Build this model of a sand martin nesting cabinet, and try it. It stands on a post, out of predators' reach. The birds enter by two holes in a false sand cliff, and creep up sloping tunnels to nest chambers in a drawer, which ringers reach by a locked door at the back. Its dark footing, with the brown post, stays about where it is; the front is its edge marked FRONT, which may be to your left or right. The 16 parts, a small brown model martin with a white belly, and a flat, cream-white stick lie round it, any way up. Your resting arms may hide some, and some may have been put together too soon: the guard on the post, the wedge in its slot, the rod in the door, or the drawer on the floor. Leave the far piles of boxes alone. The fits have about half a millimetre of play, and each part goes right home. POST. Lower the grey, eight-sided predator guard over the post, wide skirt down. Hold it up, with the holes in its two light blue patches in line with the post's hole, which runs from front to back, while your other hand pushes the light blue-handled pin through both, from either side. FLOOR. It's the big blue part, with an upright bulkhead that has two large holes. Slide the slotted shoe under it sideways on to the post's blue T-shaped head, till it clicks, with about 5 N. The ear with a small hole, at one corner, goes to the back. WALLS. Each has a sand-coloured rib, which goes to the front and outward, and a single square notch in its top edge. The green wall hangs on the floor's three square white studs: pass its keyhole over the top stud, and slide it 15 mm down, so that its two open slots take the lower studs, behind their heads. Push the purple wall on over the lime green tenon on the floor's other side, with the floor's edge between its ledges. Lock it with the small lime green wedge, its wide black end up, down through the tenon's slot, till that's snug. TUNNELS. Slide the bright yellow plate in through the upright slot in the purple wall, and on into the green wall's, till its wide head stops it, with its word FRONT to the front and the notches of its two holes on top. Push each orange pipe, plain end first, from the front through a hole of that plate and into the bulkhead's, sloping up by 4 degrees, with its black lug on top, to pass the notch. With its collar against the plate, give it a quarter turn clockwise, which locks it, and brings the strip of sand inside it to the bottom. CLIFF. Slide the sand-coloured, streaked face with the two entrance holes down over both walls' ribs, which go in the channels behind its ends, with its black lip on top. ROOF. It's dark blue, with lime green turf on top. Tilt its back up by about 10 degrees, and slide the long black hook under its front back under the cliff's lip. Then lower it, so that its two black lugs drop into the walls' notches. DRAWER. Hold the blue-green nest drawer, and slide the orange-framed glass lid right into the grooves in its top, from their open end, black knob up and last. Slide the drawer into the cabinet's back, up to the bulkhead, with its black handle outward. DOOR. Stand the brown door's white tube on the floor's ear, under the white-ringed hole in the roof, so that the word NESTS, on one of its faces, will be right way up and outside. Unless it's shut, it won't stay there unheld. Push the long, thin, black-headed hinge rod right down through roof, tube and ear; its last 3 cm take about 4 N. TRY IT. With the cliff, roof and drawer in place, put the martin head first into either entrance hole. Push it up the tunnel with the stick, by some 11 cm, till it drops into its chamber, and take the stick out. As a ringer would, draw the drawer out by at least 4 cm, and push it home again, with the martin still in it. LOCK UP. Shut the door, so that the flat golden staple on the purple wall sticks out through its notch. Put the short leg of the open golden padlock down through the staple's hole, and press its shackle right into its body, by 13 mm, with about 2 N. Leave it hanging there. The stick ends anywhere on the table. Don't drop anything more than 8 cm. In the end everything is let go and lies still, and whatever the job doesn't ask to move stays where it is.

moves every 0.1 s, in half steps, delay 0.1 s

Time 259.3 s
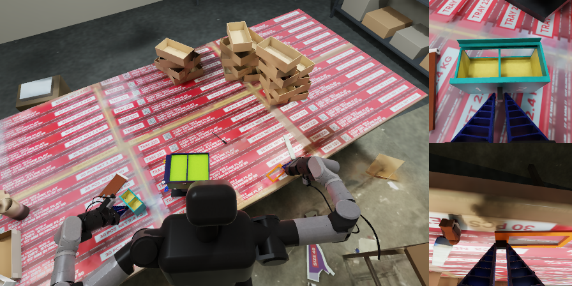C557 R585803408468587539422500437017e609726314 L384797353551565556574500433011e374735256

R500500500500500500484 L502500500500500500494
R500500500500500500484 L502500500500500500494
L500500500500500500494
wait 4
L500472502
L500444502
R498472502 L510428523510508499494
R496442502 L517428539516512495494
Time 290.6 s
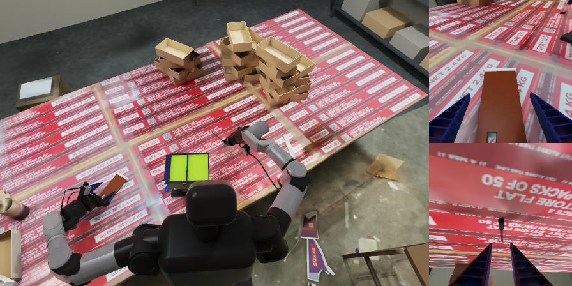C557 R509794449462583540427499431030e574737362 L357793381548535580586500449091e364740281

hold
R496518506 L504516506
R493532510 L509528515
R496528506 L507524511
R498522506500498498500 L505518510
R496520506 L503520510
R496522504 L503518508
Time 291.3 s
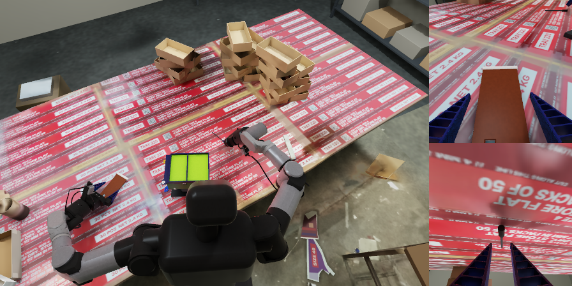C557 R507799451461583540428500431030e571739363 L358798383548535580586500449091e364744283

R498514504 L502510504
R500512504 L502508504
R500510504 L502510504
R498512502 L502512504
R498512502 L502510504
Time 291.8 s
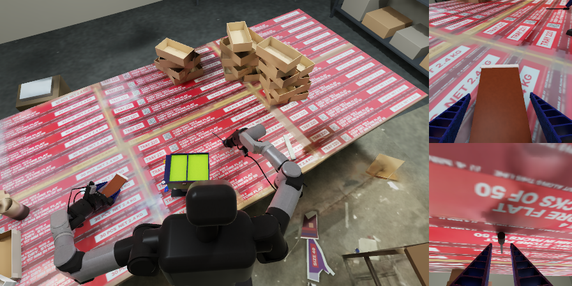C557 R507802451462583540428500431030e570741364 L359801385548535580586500449091e364746284

R500512502 L502510504
R500512504 L502510504
R500508502 L502508504
R500504500500500500470 L500504502498500500460
R500502500500500500470 L500502500498500500460
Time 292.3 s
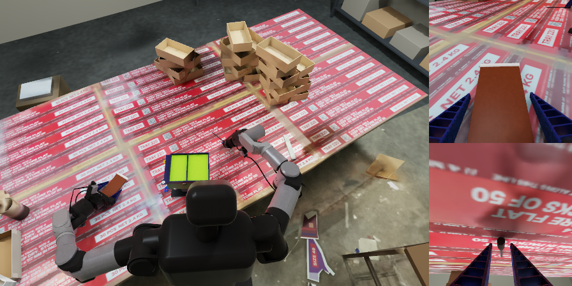C557 R506804452461583539428499431023e569742364 L360803386548535580586500449085e365747285

R500502500500500498484 L500502500498500502460
R500502500500500498490 L500500500500500502460
R500502500500500500490 L500500498500500500460
R500502500500500500490 L500502498500500500460
hold
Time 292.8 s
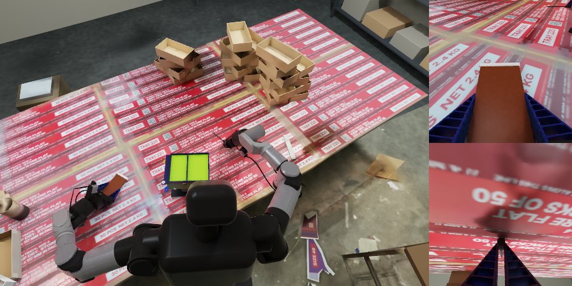C557 R506804452462583540428500431011e569741364 L360803386548536580586500449072e364746285

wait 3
R500472500 L500472500498500498490
R500442500 L502442498
R490414497496508506490 L516432497495502486490
R478406492491514511490 L529446490488504471490
R469414488491518515490 L529466490486506469490
R467426486489520515490 L525480490488506473490
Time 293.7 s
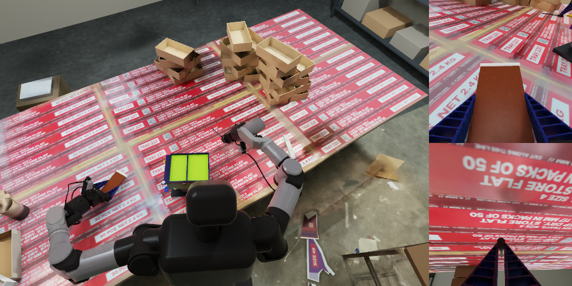C557 R503789450461584538423492437011e569735365 L363791384554534577584484448072e363739284

R473446484489516511490 L521488493491504479490
R469446484489516513490 L523486494489502479490
R465444480487518515490 L529484490488504475490
R465444482491516513490 L529486490490506477490
R461448479491514513490 L527486490489504479490
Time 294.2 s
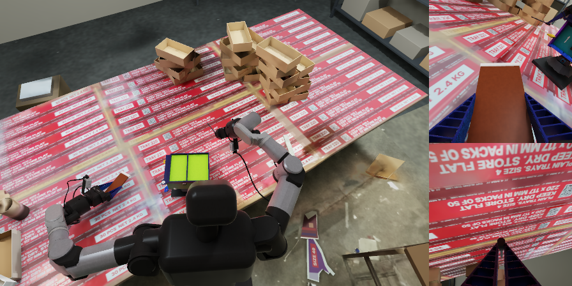C557 R495776445456583535415475453011e567729366 L370788381564529571576461448072e363738287

R458448475489516513490 L529484490487504479490
R452446475489516515490 L533484486485506479490
R446452472489512515490 L535484488487506479490
R446456470487512515490 L535484488487506479490
R444456468487512515490 L535484486485506479490
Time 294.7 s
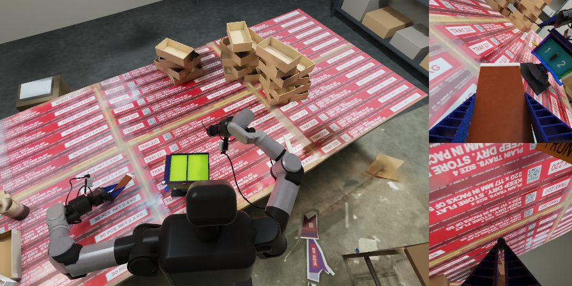C557 R483764439451581532414460469011e565725367 L377785378571525565565441452072e362737288

R463468479493506510490 L525486492493504487490
R464472475493506510490 L525488490493506487490
R454468469487510513490 L531484488487506483490
R441460462487508515490 L537482489485506481490e498482506
R461472477493506510490 L527488490491504487490
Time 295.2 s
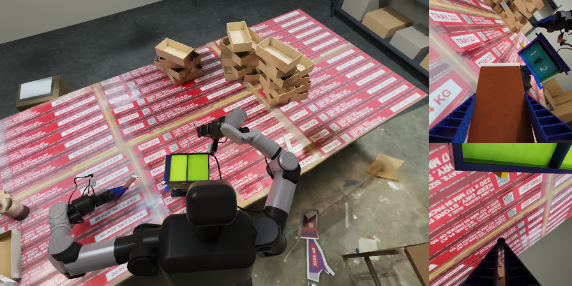C557 R471757431445578528417447482011e561722368 L384782375577521560553427456072e362735289

R462476473491506509490 L525490488491506487490
R452472467487510513490 L531484488487506483490
R443466458487508513490e482478501 L535482488485506481490
R462474471491504509490e490480499 L525488490491506487490
R464478471491504509490 L525488490491506487490
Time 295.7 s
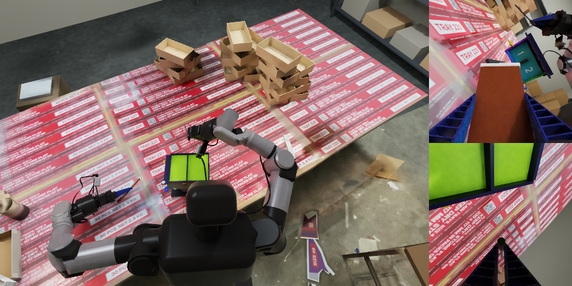C557 R460751423439575525422438494011e556719369 L391779372582516554541417463072e362733289

R454476463485508513490 L531484490487506483490
R443470452485506513490 L533484486485508481490
R462476469491504509490 L523488492491506487490
R464478467489504509490 L523486494491504487490
R457476457481508513490 L527484490485506483490
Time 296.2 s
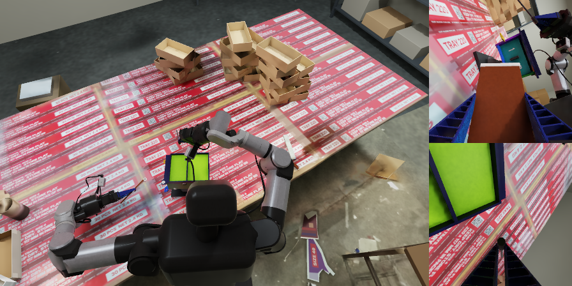C557 R450746415434572520427432507011e552717369 L397777369587511549528409471072e362733290

R446472446481506513490 L531486486483510481490
R468480468489504507490 L521488493491506487490
R470480466487504509490 L519488493491506489490
R461476455481508513490 L525486490483508485490
R456476447481506511491 L527486490483510483490
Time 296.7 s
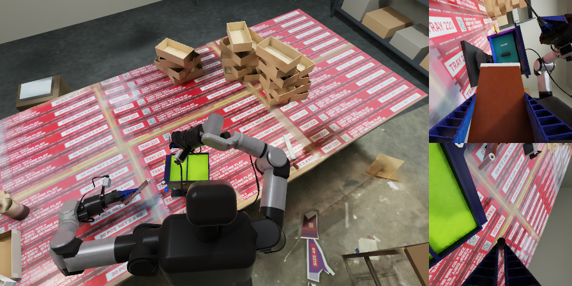C557 R440742405429569513435428523010e548716369 L403775366590506542515403482072e362734291

R458476447477508510491 L527486490481512481490
R460474443473510510491 L527486490479512481490
R469478454481506509491 L519488493485510487490
R471478452479506509491 L535490488489508489490
R468478444469510510491 L553490482487508487490
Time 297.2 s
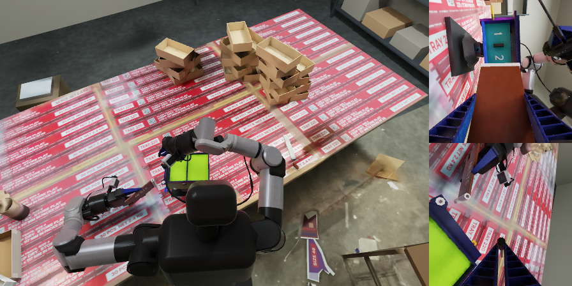C557 R431738392424565505443430543010e543714369 L410772364594499533499400498072e362737294

R477482460481506507491 L539492485491506491490
R486484467482508505491 L512496495
R483480457470512506491 L502496502
R484476449466512506491 L500496502
R491478457466514504491 L500496500e501510492
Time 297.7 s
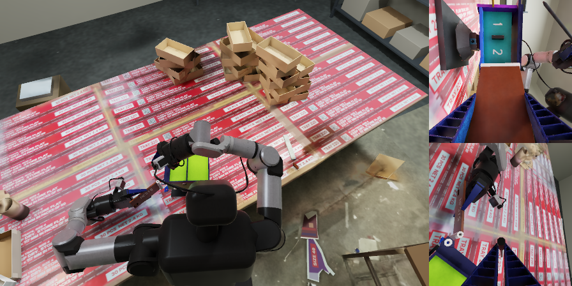C557 R425734380421561497452441565010e541713369 L416771362595496531495400503072e362736293

R499478464468516504491 L500496500e501510492
R502480468468516502491e508482497
R510480477468516500491
R515482485468518500491
R521482489468520498491
